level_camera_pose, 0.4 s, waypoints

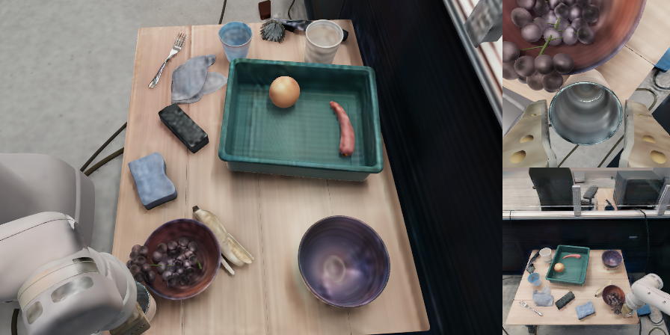R -200 647 78, 0 100 0, 57 0 -82, 74. Camera 724, 0 89 45, 100 0 0
R450662269500600500557500418074

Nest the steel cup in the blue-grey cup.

R450654267500600500557500418034
